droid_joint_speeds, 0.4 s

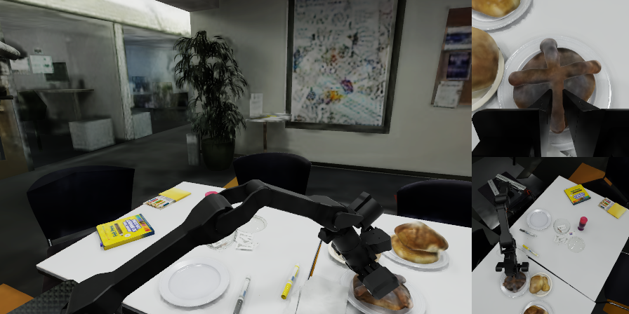R joints -37 153 128 -32 6 9, 498 -392 46, 38 -41 -83, -74 -67 0, 10. Camera -165 -434 538, 80 53 -28, 54 -84 -2

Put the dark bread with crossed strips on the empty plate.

[0.02, -0.27, -0.15, -0.12, 0.01, 0.01, 0.97]
